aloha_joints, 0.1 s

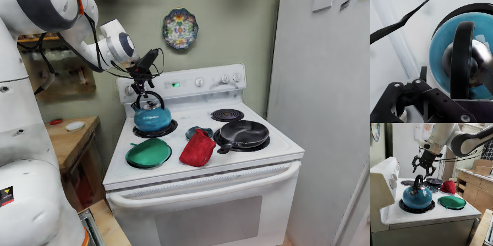R joints -4 4 48 -113 -24 136 -61, 514 418 197, 41 8 -91, -80 -45 -40, 76. Camera 73 -405 443, 56 71 -43, 76 -65 -9
[-0.072, 0.077, 0.831, -1.974, -0.415, 2.381, -1.064, 0.86]

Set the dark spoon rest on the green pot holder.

[-0.083, -0.060, 0.826, -2.000, -0.284, 2.328, -1.087, 0.82]
